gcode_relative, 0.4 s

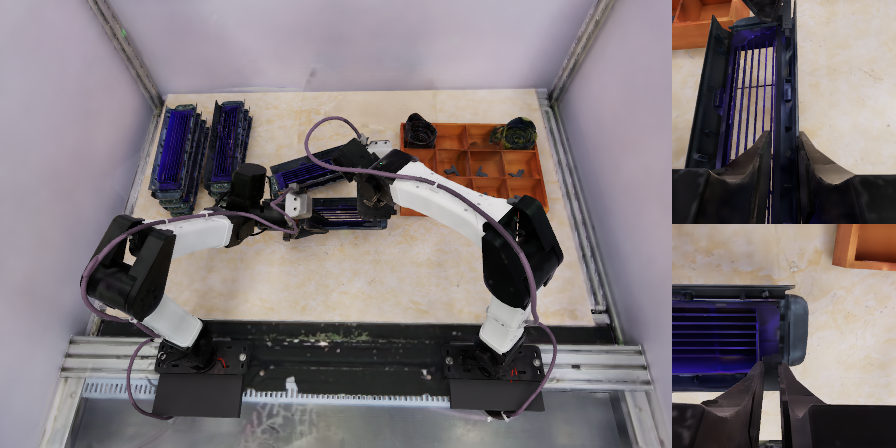R 292 -65 124, 45 -1 -89, 1 -100 1, 11. L 274 48 104, 5 -95 -30, -99 -1 -15, 18. Camera -184 -40 956, 48 6 -88, 3 -100 -6

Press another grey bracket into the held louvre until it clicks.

T1 G91 G1 X1.5 Y0.8 Z-0.3 A0.0 B0.0 C0.0 S5.2
T2 G91 G1 X-0.5 Y0.2 Z-0.6 A0.0 B0.0 C0.0 S0.0
